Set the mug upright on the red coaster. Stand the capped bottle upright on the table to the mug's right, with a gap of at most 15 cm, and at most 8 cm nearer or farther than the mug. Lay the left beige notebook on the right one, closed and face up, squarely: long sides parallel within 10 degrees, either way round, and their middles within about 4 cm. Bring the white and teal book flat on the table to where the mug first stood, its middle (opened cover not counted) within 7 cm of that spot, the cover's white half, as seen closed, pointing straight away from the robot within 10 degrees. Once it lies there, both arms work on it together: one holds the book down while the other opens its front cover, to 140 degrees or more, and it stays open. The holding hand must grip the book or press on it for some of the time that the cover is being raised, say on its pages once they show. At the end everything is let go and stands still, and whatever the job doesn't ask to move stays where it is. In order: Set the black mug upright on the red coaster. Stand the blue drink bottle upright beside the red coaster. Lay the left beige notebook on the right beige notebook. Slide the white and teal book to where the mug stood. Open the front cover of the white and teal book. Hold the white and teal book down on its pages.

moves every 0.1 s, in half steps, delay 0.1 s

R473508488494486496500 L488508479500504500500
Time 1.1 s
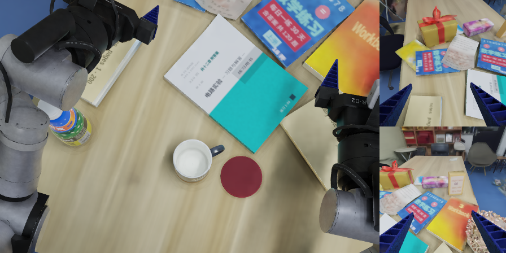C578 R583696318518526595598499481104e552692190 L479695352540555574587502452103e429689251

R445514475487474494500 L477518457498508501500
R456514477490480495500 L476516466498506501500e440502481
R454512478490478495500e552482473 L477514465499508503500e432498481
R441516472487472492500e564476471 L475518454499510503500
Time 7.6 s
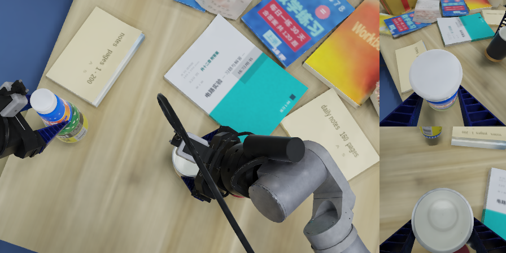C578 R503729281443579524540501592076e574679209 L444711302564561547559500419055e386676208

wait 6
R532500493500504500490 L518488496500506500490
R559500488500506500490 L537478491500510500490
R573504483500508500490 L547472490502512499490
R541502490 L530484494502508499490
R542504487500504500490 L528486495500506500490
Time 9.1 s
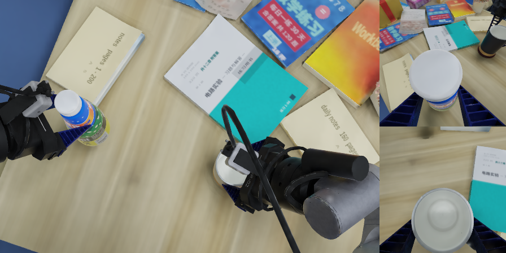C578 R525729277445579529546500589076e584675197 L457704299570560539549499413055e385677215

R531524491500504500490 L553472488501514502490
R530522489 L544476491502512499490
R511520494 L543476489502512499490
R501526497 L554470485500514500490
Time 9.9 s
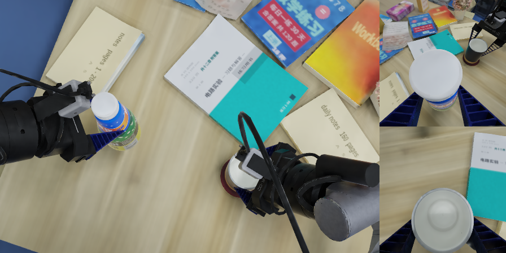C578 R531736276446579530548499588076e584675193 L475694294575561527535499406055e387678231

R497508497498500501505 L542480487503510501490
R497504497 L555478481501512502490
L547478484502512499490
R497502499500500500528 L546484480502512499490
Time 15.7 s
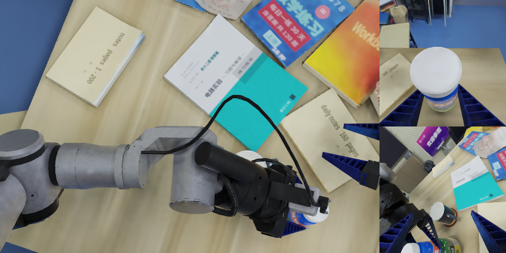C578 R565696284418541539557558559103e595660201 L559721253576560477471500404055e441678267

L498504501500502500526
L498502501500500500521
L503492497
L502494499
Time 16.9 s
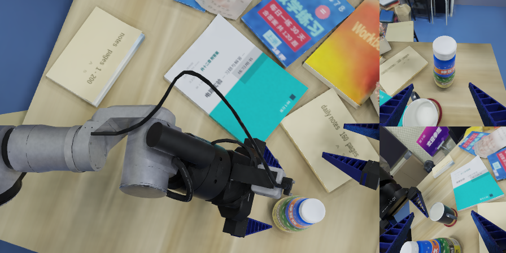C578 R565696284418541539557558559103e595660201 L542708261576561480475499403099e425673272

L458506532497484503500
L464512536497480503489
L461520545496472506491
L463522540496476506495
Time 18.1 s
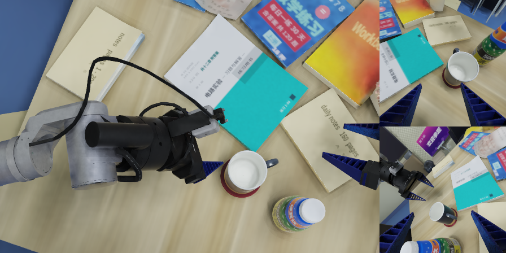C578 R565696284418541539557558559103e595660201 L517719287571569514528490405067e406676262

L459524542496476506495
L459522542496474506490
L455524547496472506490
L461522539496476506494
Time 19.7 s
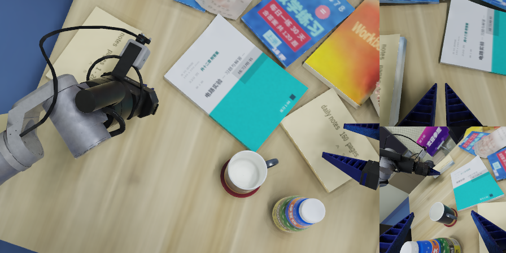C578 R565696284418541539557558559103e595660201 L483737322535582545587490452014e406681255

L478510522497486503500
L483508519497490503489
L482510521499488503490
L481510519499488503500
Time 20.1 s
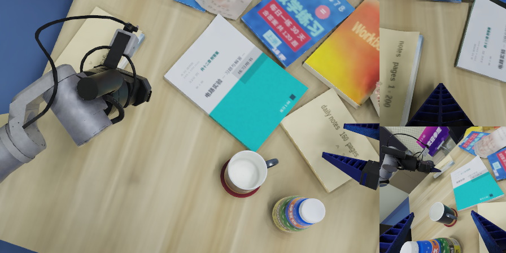C578 R565696284418541539557558559103e595660201 L477740328527584547592492462000e408681256

L486506515498490501500
L488504515498492501500
L489504512499492503500
L491504511499492503500
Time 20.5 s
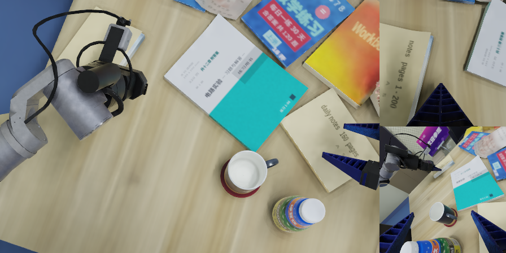C578 R565696284418541539557558559103e595660201 L474741331523585548595492468000e409681257

L493504511
L491504510500494500500
L494504506
L497502503
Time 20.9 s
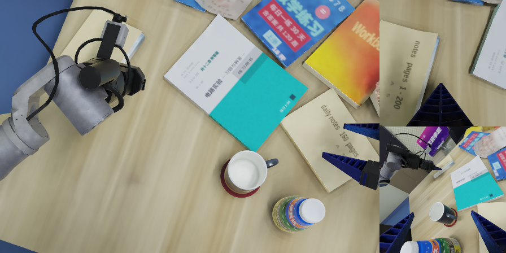C578 R565696284418541539557558559103e595660201 L472742332520585549596493472000e410681258

hold
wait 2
L497528503
L494554506
L477550508
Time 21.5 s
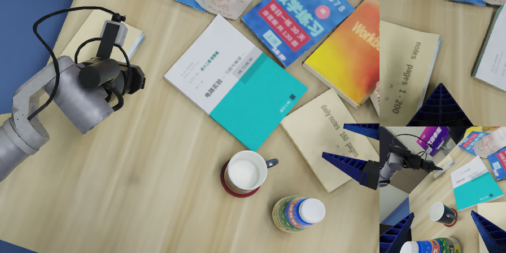C578 R565696284418541539557558559103e595660201 L472745334521584549596492473000e410681257

L465528516
L455510528
L449504530
L440502534
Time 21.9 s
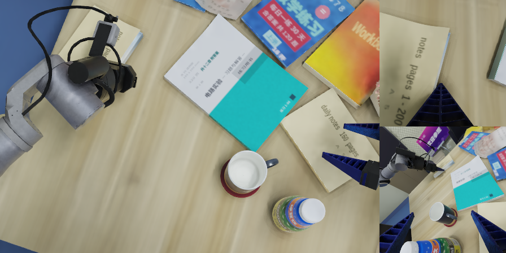C578 R565696284418541539557558559103e595660201 L466750337522585549596491472000e408681257

L440502534
L442502535
L440502536
L468482511500488489500
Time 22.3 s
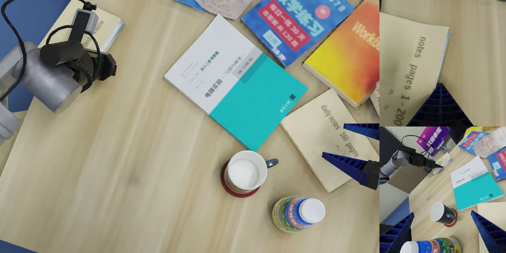C578 R565696284418541539557558559103e595660201 L456751344521585548596492472000e404678258

L494462487500478475500
L506458475498478469514
L501458478500478468506
L490466482501478468506e477514445
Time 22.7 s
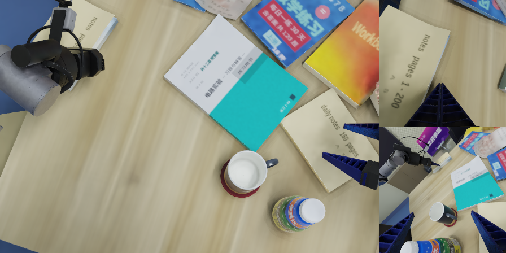C578 R565696284418541539557558559103e595660201 L453744342529581551596475486005e398678253

L478474484500478468500e478514444
L463484490500478468515
L454488495500478468512
L447494493500476468518
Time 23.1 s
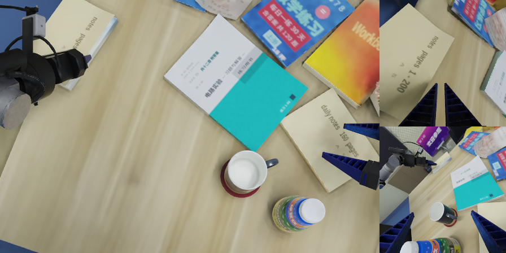C578 R565696284418541539557558559103e595660201 L449739339539573557588452501017e393680242

L443494494500476468513
L444498492498476469519
L443498494498476469513
L446496496500476468519
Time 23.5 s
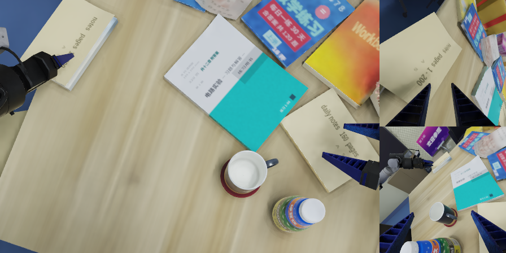C578 R565696284418541539557558559103e595660201 L438737338545563564572433515041e389679233

L443498494500476470513
L445498494498478469519
L443496494498476469513
L444496496498476469519
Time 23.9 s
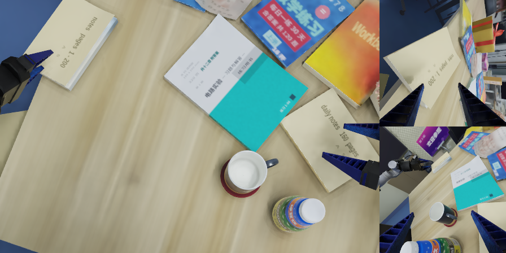C578 R565696284418541539557558559103e595660201 L427735338547552571551418526065e389680226

L447498493498476469513
L449504494498478471516
L460512495500482477510
L477508500499490485505
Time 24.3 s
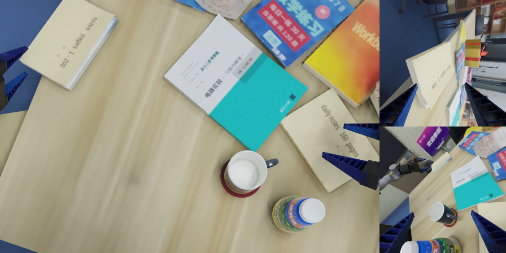C578 R565696284418541539557558559103e595660201 L417735336545542578528410533087e392683222

L494512500500496494500
L499516503
L502520499
L501514502
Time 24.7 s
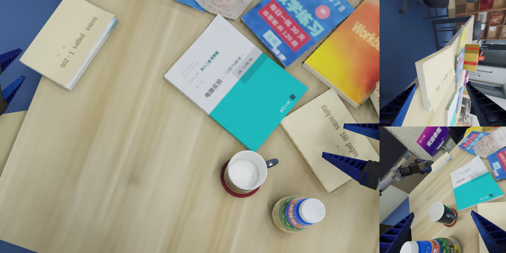C578 R565696284418541539557558559103e595660201 L414739336544540580523409534089e395684222

L503514501
L503514501
L503512501
L501512502
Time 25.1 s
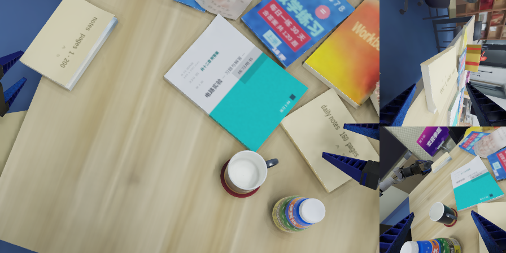C578 R565696284418541539557558559103e595660201 L414742336544540580523409534089e397685224

L503506501
hold
hold
hold
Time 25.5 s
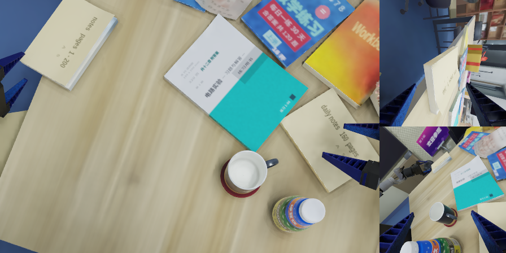C578 R565696284418541539557558559103e595660201 L414743336544540580522409534089e398686225

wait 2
L514514516501498497489
L526528531501496497489
L530530545499496498493
L528524550
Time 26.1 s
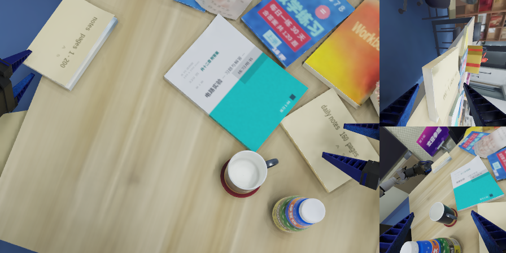C578 R565696284418541539557558559103e595660201 L418746341544539581521408533079e401687230

L530520551
L530522551
L517508530500500500489
L501492510500500500489
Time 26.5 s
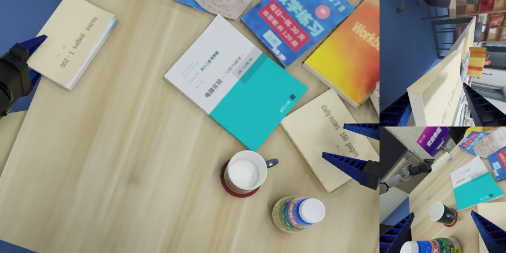C578 R565696284418541539557558559103e595660201 L424750350544539581521408533076e406687240

L493478498500500500479
L496466499501500502484
L501458502501500502474
L503452503501502502481
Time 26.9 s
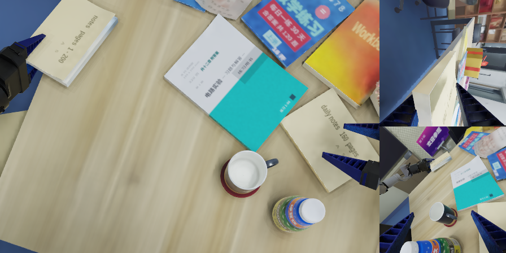C578 R565696284418541539557558559103e595660201 L423745351543539581519408534049e404687238

L505454507501502502475
L505460509503502501484
L504478505503502501471
L499494503501500502478
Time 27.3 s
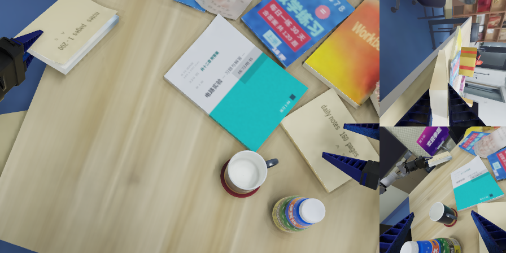C578 R565696284418541539557558559103e595660201 L424737352544539581520408533020e399686235

L495470498501500502482
L491438493501500502482
L493420492503500501482
L497422491
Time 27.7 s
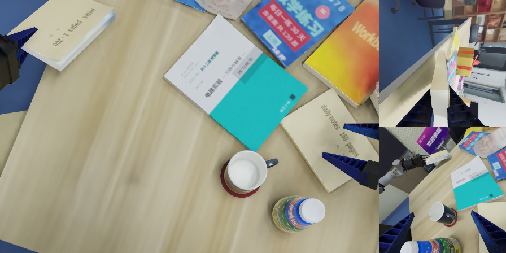C578 R565696284418541539557558559103e595660201 L423729351543540581520408534019e395684232

L498454494
L500484500
hold
L499496503
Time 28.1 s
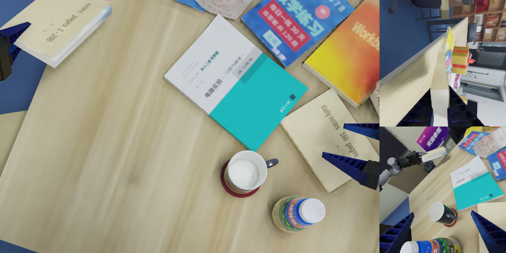C578 R565696284418541539557558559103e594660201 L423722350544539581520408534019e390681230

L499496503
L499496503
L499496503
hold
R497500499496502506500 L528488490501510497490
R496500499491504511500 L556480478502520495490
R494502500488504515500 L567478474504524492490
R494500500491502511500 L545488484502516493490
R494500500493502511493 L543486485500516494490
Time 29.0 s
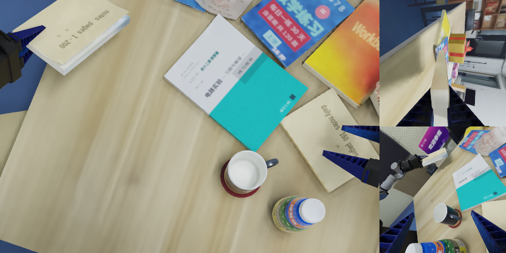C578 R564696284416538539554565554103e594660203 L433719346555536576521407529019e391681230

R494500500490504514493 L556482478502520493490
R494502500488506515500 L567478474504524492490
R494502500493504509500 L547486482502516495490
R493502498493502511500 L547486482501516496490
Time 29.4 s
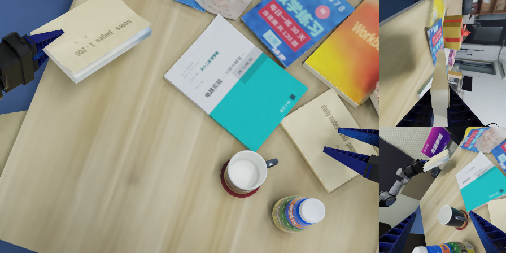C578 R564696285414533540550572547097e593661204 L443715342566533568521405525019e392682232

R493502498488504515500e500496506 L559482475502520493490
R494502500487506517500e500496506 L570478471503524490490
R498504501493504509500 L545486482502516493490
R498504501493502509492 L545488482501516496490
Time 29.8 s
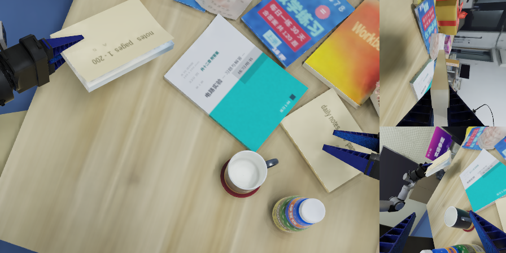C578 R563696285413527541544580541097e593661205 L454712338576528559520404521019e394683234

R494500500490504514492 L557486476502520493490
R492502501488506515495 L570480469503524490490
R495504498493504509500 L544488480500516494490
R495504498491502511500 L543488479501516496490
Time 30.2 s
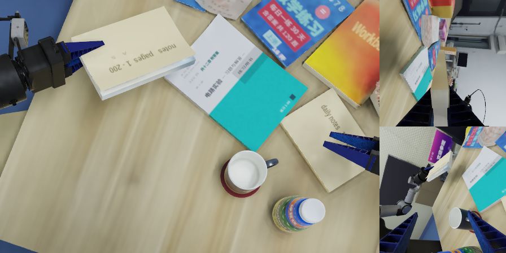C578 R562696285412523542539586534090e592662206 L465708333584524548518403517019e397683237

R494502500488504515500 L556486472502520493490
R492502503489506517500 L569482467503526490490e531510523
R496502499493504511500 L545490478502516493490
R495502498493502511492e503496501 L542490481502514495490
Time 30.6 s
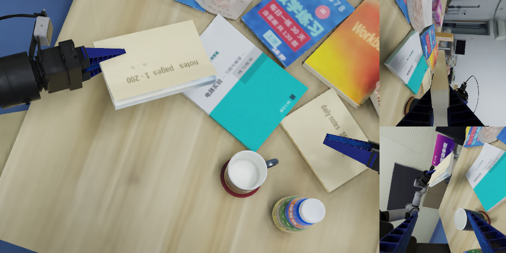C578 R561696285412518543532591527090e591663207 L476706328591520536516402513019e400684241

R495500498490504514492e503496501 L553488471502520493490
R497508499486506513495 L570482463501526491490
R498504501491504510500 L545490476500516494490
R495506498491502510495 L545490476500516494490
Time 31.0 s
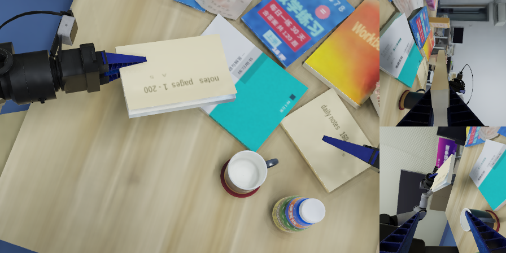C578 R561696285412513545524595520082e591663208 L486703323596516524514401509019e405685246

R493502498490504514500 L555488468502522493490
R492502501489506517500 L569482461503526490490
R496504499493504511500 L543490477500516494490
R496502499493504509500 L544492474500516494490
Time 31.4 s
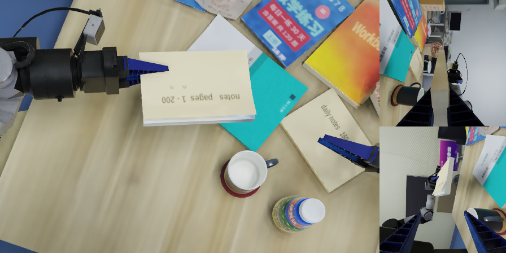C578 R560696285412508547516598513078e590665208 L496701317599511511511401506019e410685250

R496500499490504514500 L554488466502520493490
R493502498489504517500 L568484457501524491490
R496502499493504511500 L542490475500516494490
R496504499493504509492 L542490475500516494490
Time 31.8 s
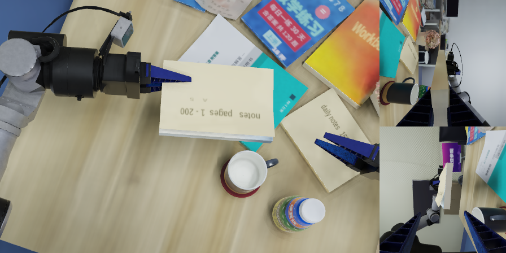C578 R559696285413504549507600506078e588666207 L506699311600507498507400504019e416685255

R494502500490504514492 L555488468502522493490
R494502500489506517495 L568482457503526490490
R497504499491504510500e501502491 L542488475500516494490
R471502514497500503489e501504491 L515496488499506496490
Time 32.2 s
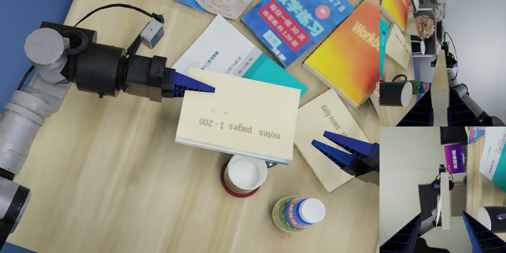C578 R558696285414499552498600499071e587668206 L517696305599503484503400501019e423683260

R452502525500498500489
R447498525501498502494 L502498495
R470502511 L501498496
R475502509500500500489 L501498496
